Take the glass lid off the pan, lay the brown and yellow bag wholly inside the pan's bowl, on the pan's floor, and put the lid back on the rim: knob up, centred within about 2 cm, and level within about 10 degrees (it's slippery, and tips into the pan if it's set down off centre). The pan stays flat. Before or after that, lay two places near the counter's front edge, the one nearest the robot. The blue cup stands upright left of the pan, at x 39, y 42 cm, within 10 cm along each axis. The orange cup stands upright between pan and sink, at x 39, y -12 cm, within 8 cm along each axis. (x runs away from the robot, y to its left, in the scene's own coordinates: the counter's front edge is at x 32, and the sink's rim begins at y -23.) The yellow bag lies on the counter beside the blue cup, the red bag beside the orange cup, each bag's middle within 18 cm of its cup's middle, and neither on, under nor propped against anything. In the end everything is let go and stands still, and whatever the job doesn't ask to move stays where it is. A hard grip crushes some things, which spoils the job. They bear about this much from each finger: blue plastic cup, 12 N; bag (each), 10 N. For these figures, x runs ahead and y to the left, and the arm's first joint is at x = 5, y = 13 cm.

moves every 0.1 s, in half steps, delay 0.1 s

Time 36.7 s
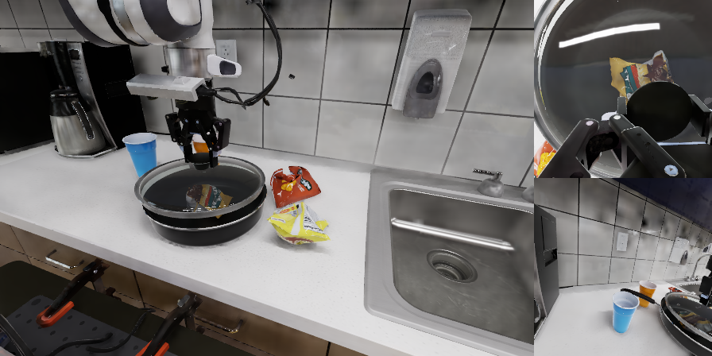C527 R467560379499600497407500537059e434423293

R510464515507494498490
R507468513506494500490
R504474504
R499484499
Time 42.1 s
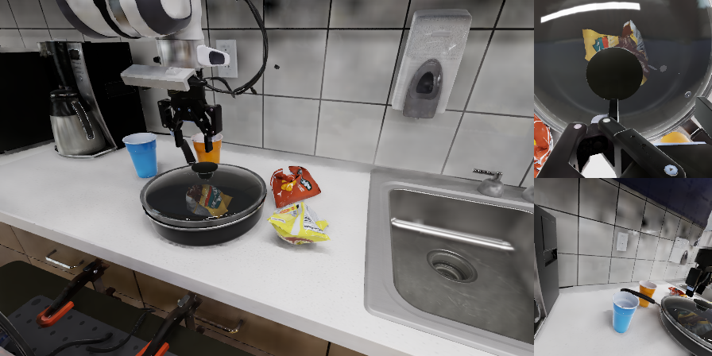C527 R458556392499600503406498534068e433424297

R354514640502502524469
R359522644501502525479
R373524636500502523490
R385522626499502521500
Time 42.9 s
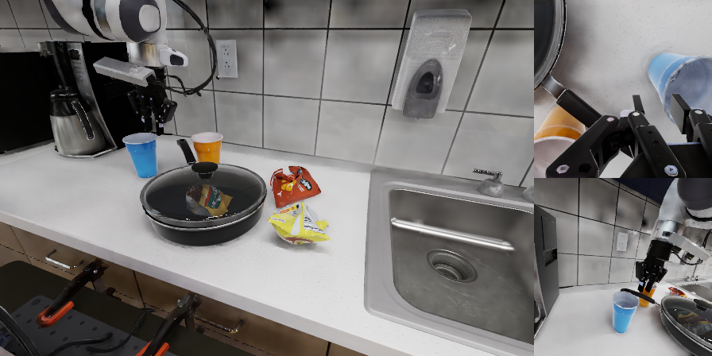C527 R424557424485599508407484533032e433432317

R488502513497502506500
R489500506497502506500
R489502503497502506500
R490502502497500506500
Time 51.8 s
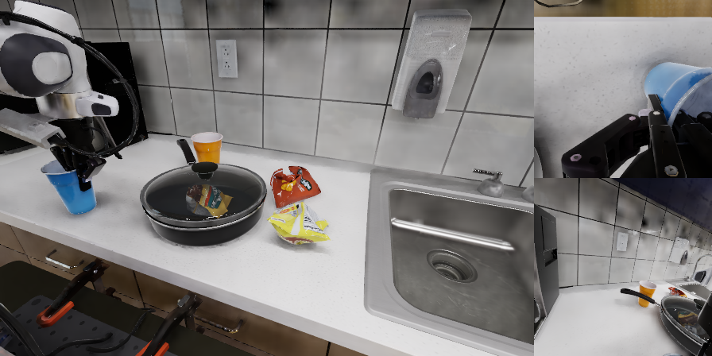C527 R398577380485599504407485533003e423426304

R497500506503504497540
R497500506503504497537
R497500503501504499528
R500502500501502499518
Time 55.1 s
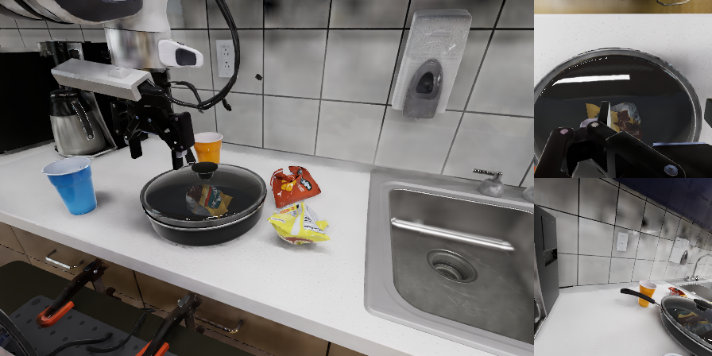C527 R454554361493600504406492533087e424421268

R687546499494492494500
R691554511494492494500
R694560517494492494500
R696564521493492496500
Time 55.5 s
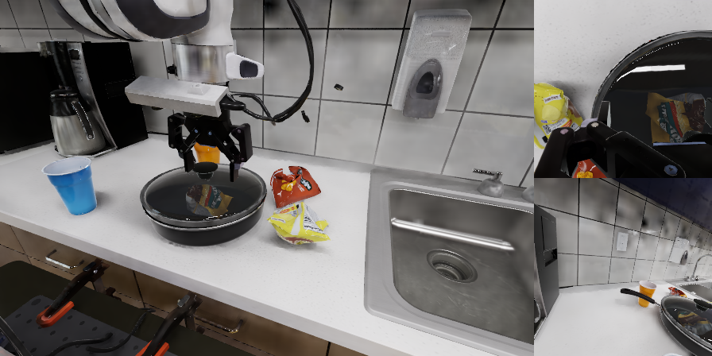C527 R480559358497600503405496531087e431421278

R696568524493492496500
R677564526494494497500
R658562526496494499500
R617550526
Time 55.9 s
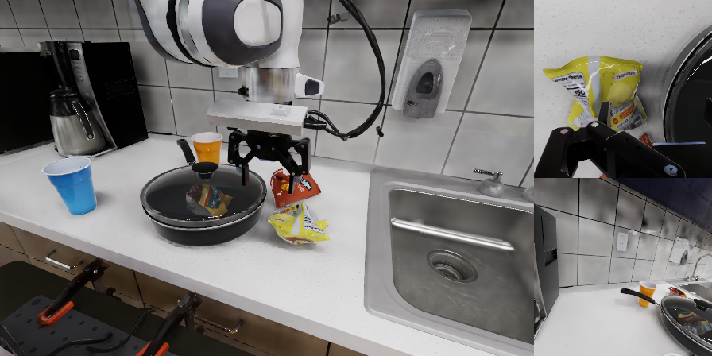C527 R505566359500600501404500529087e443424294

R585538524
R553524520
R531512516
R519506512
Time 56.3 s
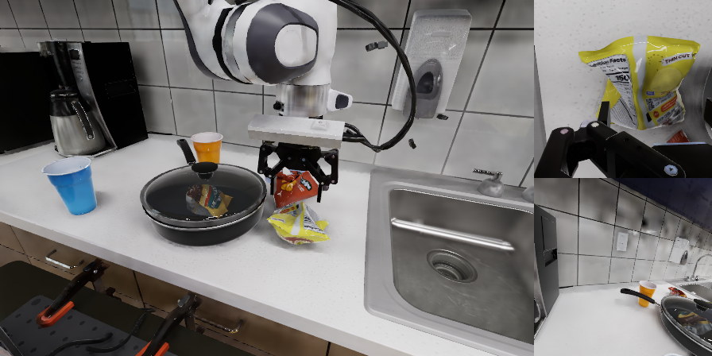C527 R517571361501600499404501528087e450428302

R511502508
R510502507
R509504505
R509504505
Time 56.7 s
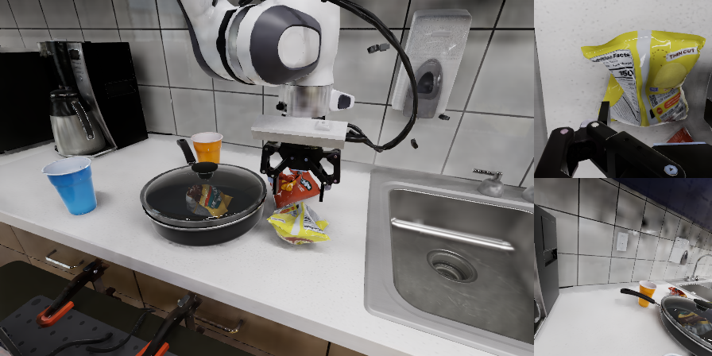C527 R518571362501600500404501528087e451429303

R506504503
R500504503
R496502502
R496500502
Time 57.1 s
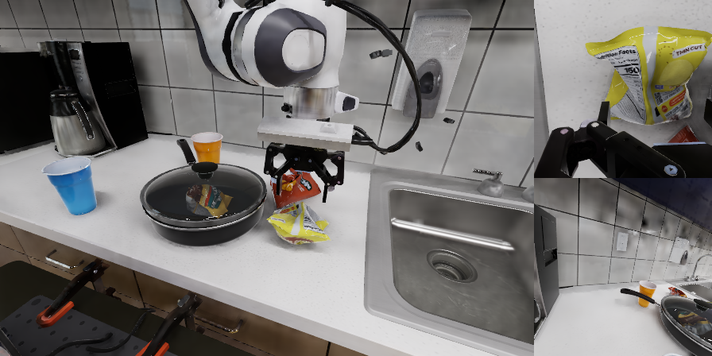C527 R519572362500600500404500528087e452430304

R497498500
hold
hold
hold
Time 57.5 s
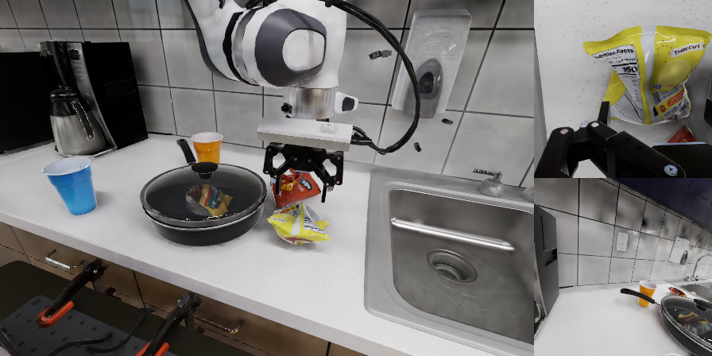C527 R519572363499600500404499527087e452430305

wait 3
R497510500
R497524500
R496546502
R497566500
R501570501
R504566501
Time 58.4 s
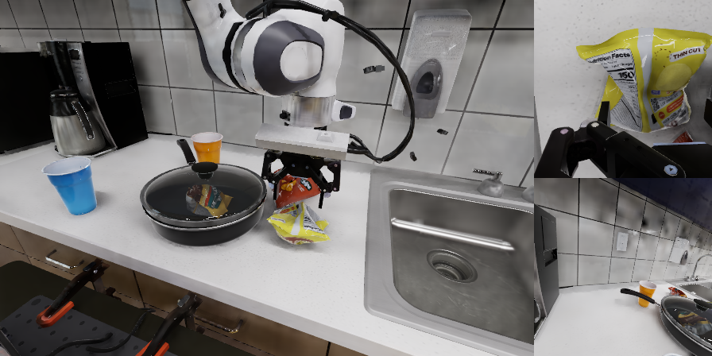C527 R518577363498600500404498528087e454431307

R507552501
R510536504
R510524507
R510516507
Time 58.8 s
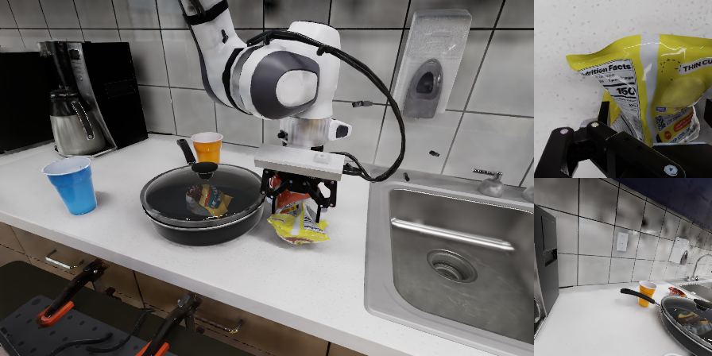C527 R517584362497600499404498528087e457434311

R510512507
R509508505
R509508505501498496460
R509506505501498496460
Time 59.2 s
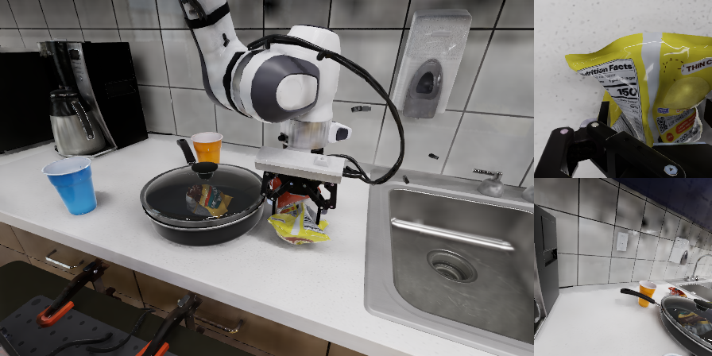C527 R517585362497600499404498528085e457435311

R509506505501498496460
R507506504501500496468
R504506501500500497478
R501504501500500497488
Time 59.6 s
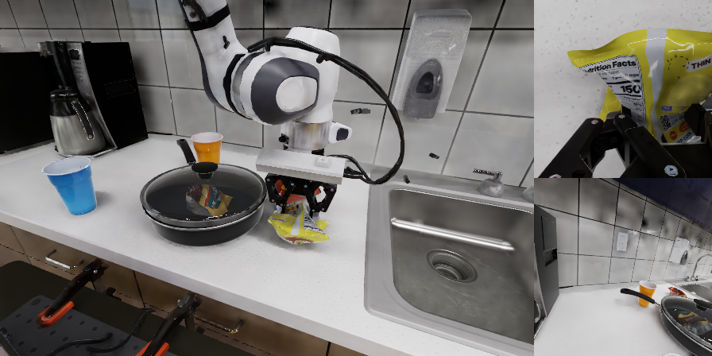C527 R518585363499600500404499528047e458435312

hold
hold
hold
hold
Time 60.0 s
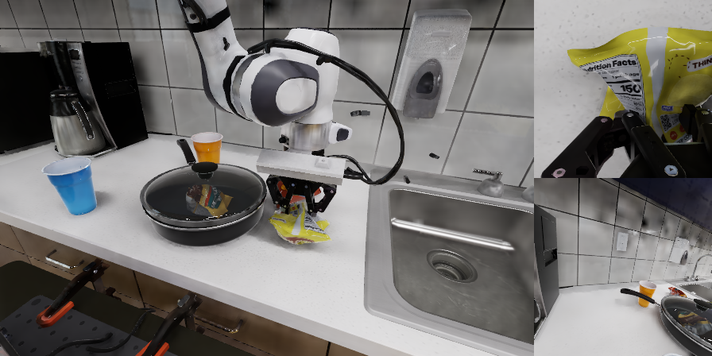C527 R519586363500600500404500527040e458436312

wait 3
R498500496
R500494494
R500488494
R500474494
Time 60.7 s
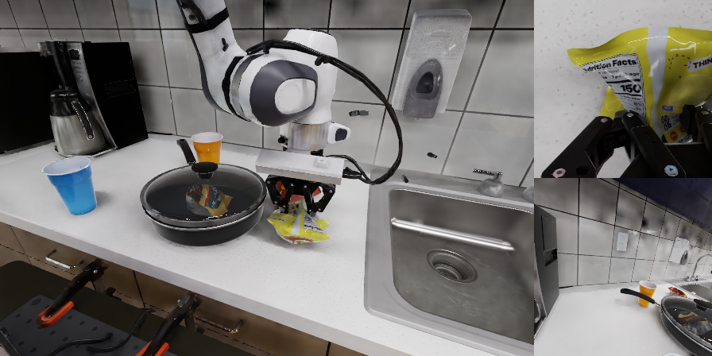C527 R518586363500600500404500527040e458436312

R498460496
R497428497
R494398497
R493378496
